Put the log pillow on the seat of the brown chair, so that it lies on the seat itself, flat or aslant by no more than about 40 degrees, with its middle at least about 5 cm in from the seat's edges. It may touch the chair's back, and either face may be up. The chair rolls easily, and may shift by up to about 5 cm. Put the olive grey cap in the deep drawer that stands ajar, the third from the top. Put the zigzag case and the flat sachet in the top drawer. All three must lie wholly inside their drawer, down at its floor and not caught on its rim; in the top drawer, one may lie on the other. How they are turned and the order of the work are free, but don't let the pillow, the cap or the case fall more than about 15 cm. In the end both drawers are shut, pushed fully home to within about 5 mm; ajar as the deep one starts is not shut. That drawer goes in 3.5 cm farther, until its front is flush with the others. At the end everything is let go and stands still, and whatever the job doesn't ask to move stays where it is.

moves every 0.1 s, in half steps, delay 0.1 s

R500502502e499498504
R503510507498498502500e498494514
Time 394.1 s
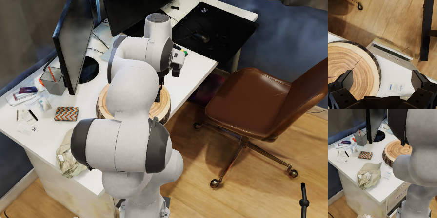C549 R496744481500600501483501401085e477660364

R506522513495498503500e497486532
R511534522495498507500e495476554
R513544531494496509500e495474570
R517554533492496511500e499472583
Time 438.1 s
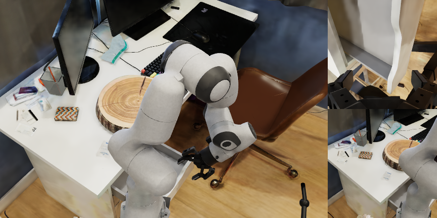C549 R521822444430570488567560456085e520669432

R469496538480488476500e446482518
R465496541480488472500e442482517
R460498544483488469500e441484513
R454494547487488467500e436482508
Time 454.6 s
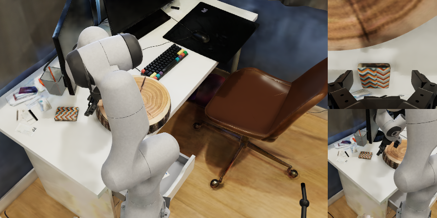C549 R411809519449586500499500400085e458669443

R482514511
R486512510
R486512510
R482516511
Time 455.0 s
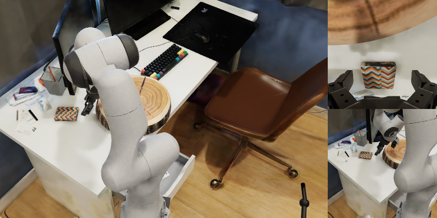C549 R408811521449586501499500400085e455672445

R487516508
R489510506
R489508508
R489512508
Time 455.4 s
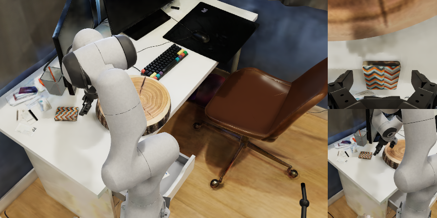C549 R405813522449586500499500400085e454674447

R489512508
R493508503
R498504502
hold
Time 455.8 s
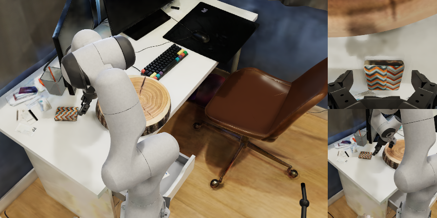C549 R404814523449586500499500400085e453675448

hold
hold
hold
hold
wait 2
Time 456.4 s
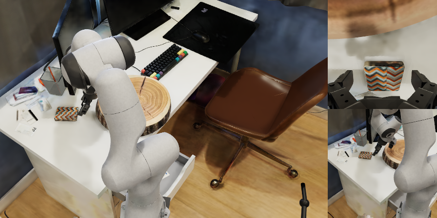C549 R404815523449586501499500400085e453675448

hold
R500506498e503502505
R501516492498500498500e512506514
R502530488497500495500e524512526
R500534488e537516536
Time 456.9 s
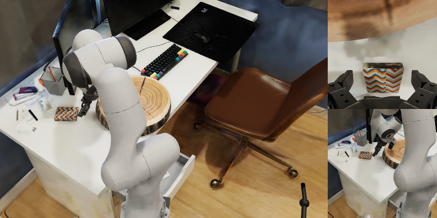C549 R404818522450587500498499400085e455677451

R491526492e546518540
R482512499e553516537
R477498504501500504500e552514531
R476492508503500505500e543510523
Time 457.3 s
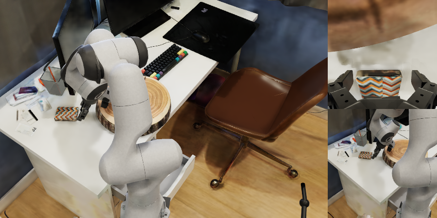C549 R401821521450587500498499400085e463679457

R487492508e528508515
R493498503e511504506
hold
hold
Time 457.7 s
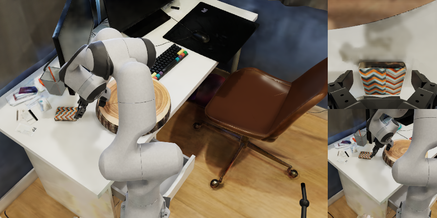C549 R399819523449586501498500400085e468681460

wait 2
R492508499
R484516499502500502500
R480520501
R484518501
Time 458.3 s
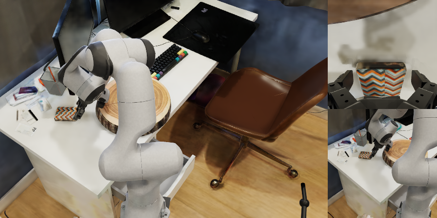C549 R396822522448586501498500400085e467682461

R488512502
R488510502
R488510500
R492508501
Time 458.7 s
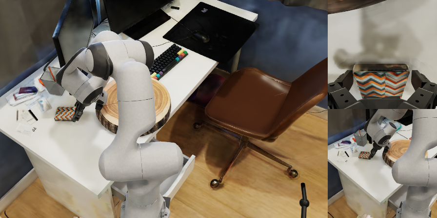C549 R394825522448585501498500400085e466685463

R493502503
R496500501
R498500502500500500460
R498502500498500500460
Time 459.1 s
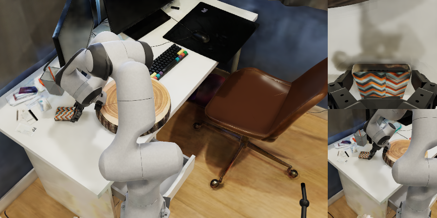C549 R393825522448585501498500400084e466686464

R500500500498500500460
R500502500500500500460
R507494497500500500460
R511486496500500500460
